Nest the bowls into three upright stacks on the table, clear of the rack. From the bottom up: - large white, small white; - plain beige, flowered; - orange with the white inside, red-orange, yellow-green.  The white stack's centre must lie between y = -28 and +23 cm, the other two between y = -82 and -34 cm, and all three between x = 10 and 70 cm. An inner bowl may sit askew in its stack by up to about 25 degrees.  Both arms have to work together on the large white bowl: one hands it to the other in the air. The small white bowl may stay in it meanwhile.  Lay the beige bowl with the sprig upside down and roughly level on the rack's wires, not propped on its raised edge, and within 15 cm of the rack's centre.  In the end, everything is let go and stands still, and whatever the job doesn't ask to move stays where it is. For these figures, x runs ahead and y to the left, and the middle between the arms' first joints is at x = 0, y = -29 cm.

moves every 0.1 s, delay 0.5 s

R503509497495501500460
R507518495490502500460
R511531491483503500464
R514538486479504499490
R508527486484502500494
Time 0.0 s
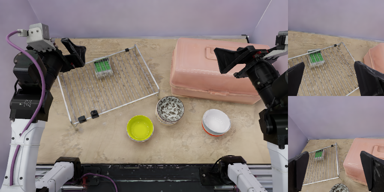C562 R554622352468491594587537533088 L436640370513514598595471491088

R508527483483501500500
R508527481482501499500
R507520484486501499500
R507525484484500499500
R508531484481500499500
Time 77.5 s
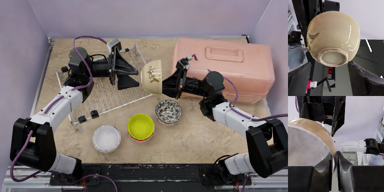C562 R502667349403490523489599497006 L490655350600500499500400504066

L502500508499496499500
L501500507499496499500
L501499507500496499500
L501498506500496499500
L500498505500497499500
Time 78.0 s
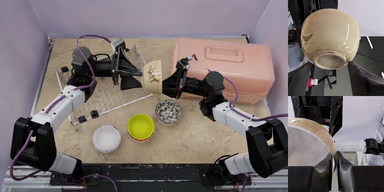C562 R502667349403490523489599497006 L493653349600500496500400502066

L500498504
L500499502
L500499502500499500491
L500500502500499500491
L500500502500499500493
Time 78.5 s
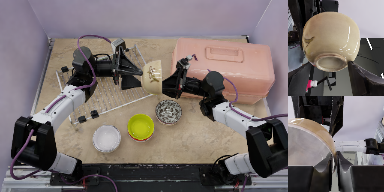C562 R502667349403490523489599497006 L493654350600500498500400503066

hold
hold
hold
L500500501500499500490
L500500501500499500490
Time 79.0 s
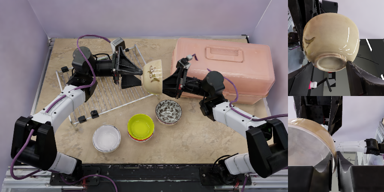C562 R502666349403489523489599497006 L493653350600499499499400503059

L500500500500499500491
R500502499 L501500500500500500495
R500502498 L501500499500500500495
R500501498 L501500499500500500495
R500502499 L501500499500500500460
R500501499
R500501499
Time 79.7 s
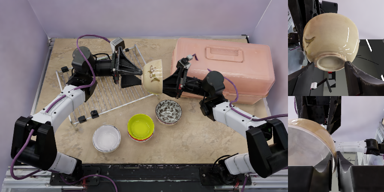C562 R503666349403489523489599497006 L493653351600499499499400503054

R500502499
R500501499
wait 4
R500501499500500500531
R500501499500500500531
R500501500500500500527
R502503502 L496499499
R502503503 L495499499
R502503503 L495499499
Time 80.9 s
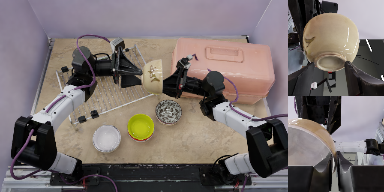C562 R503666349403489523489599497008 L493653351600499499499400503054

R502503502 L496499497
R515505499 L497499497
R528506495 L497499498
R540508490498501498500 L484500499500500500490
R545505484499500497500 L472501500
R534501482 L472502500
R518506483498497494514 L474505498495496505490
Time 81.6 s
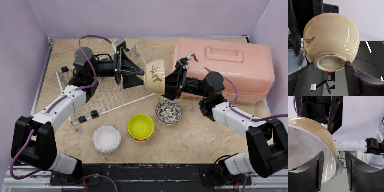C562 R502666348403489522488599498036 L494654351600499500499400504054

R505514485494498490514 L479507496492493508490
R498520486492499485510 L479511497488489512490
R496522487492501483500 L477516502486486514490
R493523488492502480500 L478520506483484516490
R492526489491504477500 L479524508482483517490
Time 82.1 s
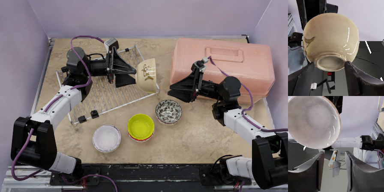C562 R516667346404490526491600502038 L487655353600500502500400505054

R492530488491505474500 L478525506481483518490
R493533486491506471500 L478524503482483518490
R495535484491506470500 L477521501483484517490
R496536483491506469500 L477519500484484517490
R498534484492507468500 L477517499484485516490
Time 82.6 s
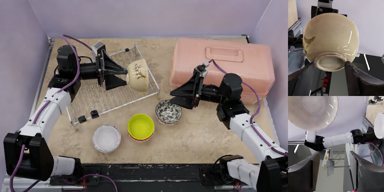C562 R516671340403506525506600498050 L479659355598514516511402518054

R499532484493507468500 L477516500484485516490
R500531485494508468500 L477515500484485516490
R502532487494508468500 L476516500484485515490
R503533488493509468500 L476517501483485515490
R503531489494509468500 L476519502482484515490
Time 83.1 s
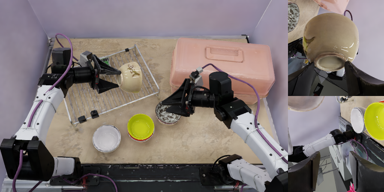C562 R511681335411537527535593490050 L470670360586539532524413543054

R503529489494510469500 L477519503481484515490
R504527489494510469500 L477520504481483515490
R505526489495511469500 L476520504480483514490
R505525489495511469500 L475520503481482514490
R505527489496511470500 L475520503481482514490
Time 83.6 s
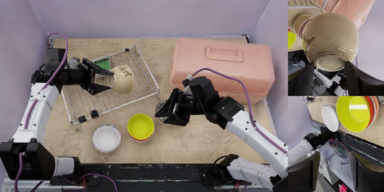C562 R507691328430566527565575484050 L461676363569561539529427562054

R505530491496511471500 L474520503481481515490
R506534498498510478500 L474519503481481515490
R506536505499509485500 L475519502481481515490
R507524507500507491500 L475520501480481515490
R507515505501505494500 L476520500480481515490
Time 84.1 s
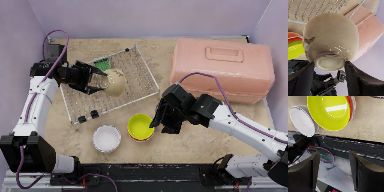C562 R503700322457587524585548478050 L452684366547580537528446580054

R506509503501504496500 L476519499481482515490
R507507502501504496500 L478518497482483514490
R507507501500504496500 L483513494485487512490
R508507501500504496500 L490512491488491508490
R507506500499503496500 L496511489491495506490
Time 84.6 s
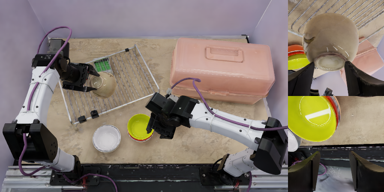C562 R502711321476594523591530472050 L442692370524593529516467593054

R506505499499502497500 L500511489493497504490
R505503499 L502512489493499503490
R504502498 L502515488493499502490
R503502498 L502518488493500502490
R502501499 L502519489493500502490
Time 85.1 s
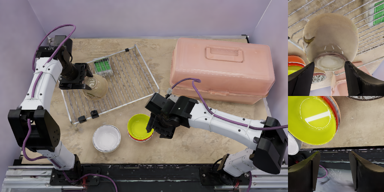C562 R502712322478594525591529470050 L435698373507598518503482598054

L502515490494500502490
L502511491495500501490
L503510490495501501490
L503509489494501501490
L503508489494501501490
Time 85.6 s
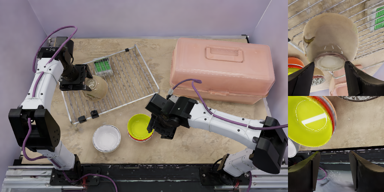C562 R504713322480595525591527468050 L434700372505598517500483599054

L503507489494501501490
L503507489494501501490
L502507490495501501490
L501505492495500501490
L499503495
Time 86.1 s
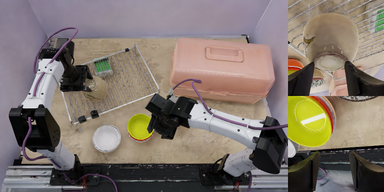C562 R504713321480595524591527468050 L434702373504598517500483599054

L499501498
hold
L500497501
L500497501
L500497502
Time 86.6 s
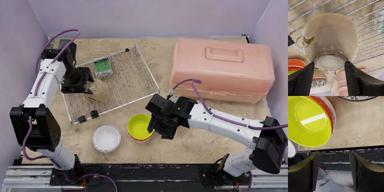C562 R504713321480595524591527468050 L435704370504599512501488599054

L500497502
L500497502
L500497502
L500497502
L500497502
R497508506 L500498504498500501490
R495516512 L501499507494500501490
R492526515 L501504509490500502490
R490530517 L501511509486500503490
R488528515502499503500 L500521501487500503490
R486524514503498504500 L500525496491500502490
R486518513503499504500 L499522492494500501490
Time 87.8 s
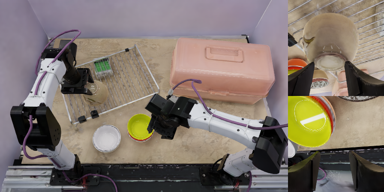C562 R504714322481595524591526469050 L435704370503599510501490599054

R487514512503499504500 L499519492496500501490
R489509510502500504500 L499516494
R492505508502500504500 L499514496
R494501507502500503500 L500511496
R495499505502500503500 L500509496
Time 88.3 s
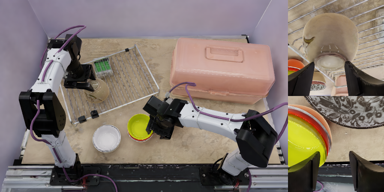C562 R503727325484596522592523469050 L435708375501600500501500600054

R496499504 L500507496
R497499504 L500507495
R497499503501500501460 L500508494498500500517
R497498503501500501460 L500507495498500500517
R498499502500500501462 L500504496499500500516
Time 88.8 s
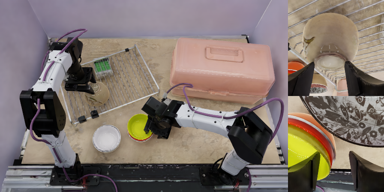C562 R501730327482596523592525469050 L435711374501600499501501600054

R501500500500500499486
R501500500500500499486
R501500500500500499486
hold
L500485500
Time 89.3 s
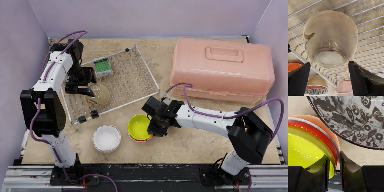C562 R499730328480595524591527470015 L435713373500600497501503600069

L500471500
L500459502508500499500
L500452502515500498500
R501485499 L500456498519500497500
R502470497 L500459498522500496500
R508462487499498500490 L500472501519500496500
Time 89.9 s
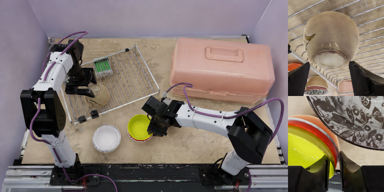C562 R500730328479595524591527469015 L435713373500600497501503600069

R510457480499497502490 L500483506515500496500
R511453474500496505490 L501489510512501497500
R504458479501496507490 L500495511508501497500
R506462478501496508490 L499496510506500498500
R511466478500496508490 L499496508504500498500
